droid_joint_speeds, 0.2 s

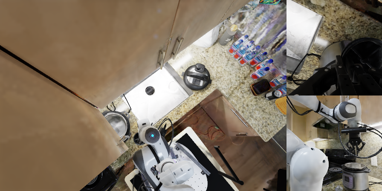R joints -11 -51 3 -154 9 109 -34, 319 -22 488, 13 4 -99, -39 92 -1, 8. Camera 300 -9 1690, 17 -14 -98, -64 -77 0

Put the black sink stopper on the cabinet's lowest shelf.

[0.07, -0.45, 0.28, 0.22, 0.24, -0.48, 0.50, 1.00]
